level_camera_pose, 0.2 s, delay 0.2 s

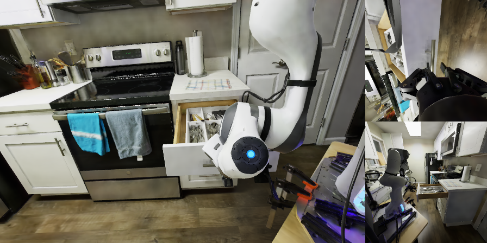R 117 455 516, 2 70 71, -2 71 -70, 41. Camera 321, -3 44 90, 100 7 0
R529614379502570571498571430041

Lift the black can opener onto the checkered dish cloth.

R530614380502571571498571429040
